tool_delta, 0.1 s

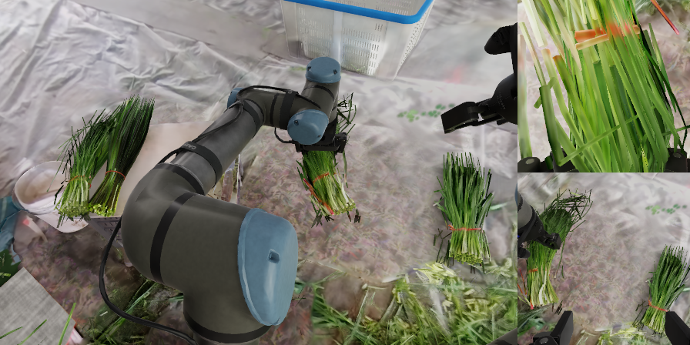R 329 442 406, -4 88 48, 99 -1 10, 88. L 93 743 595, -1 100 0, -99 -1 12, 66. Camera 1046, -9 80 60, 99 11 0

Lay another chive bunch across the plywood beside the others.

L489551452500500499460
